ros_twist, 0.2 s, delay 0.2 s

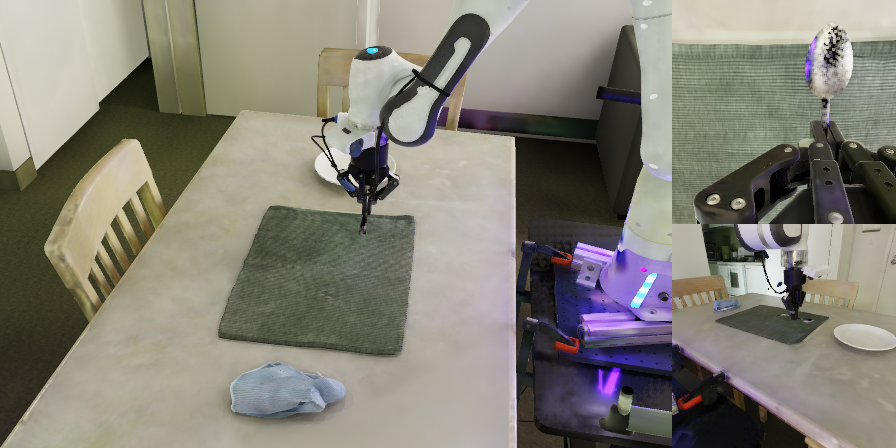R 534 -117 64, 1 -2 -100, -100 -4 -1, 7. Camera 349 1113 892, 16 -80 -57, -98 -21 1

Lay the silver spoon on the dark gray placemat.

twist: {linear: {x: -0.002, y: 0.000, z: 0.001}, angular: {x: 0.00, y: 0.00, z: 0.00}}
gripper: {position: 0.000}
